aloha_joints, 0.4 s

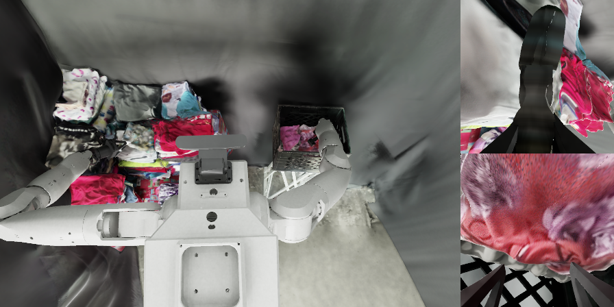R joints -48 -45 73 31 47 24 40, 636 -652 124, 16 -27 -95, 88 48 1, 68. L joints 16 87 -54 -89 127 26 27, 514 492 340, 61 -62 -49, 10 -55 83, 27. Camera -185 -30 1525, 47 -2 -88, -4 -100 0
[0.281, 1.518, -0.941, -1.558, 2.225, 0.450, 0.467, 0.30, -0.843, -0.778, 1.270, 0.546, 0.825, 0.420, 0.700, 0.76]

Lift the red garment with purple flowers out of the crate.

[0.281, 1.518, -0.941, -1.558, 2.225, 0.450, 0.467, 0.00, -0.842, -0.783, 1.270, 0.553, 0.825, 0.424, 0.693, 0.74]
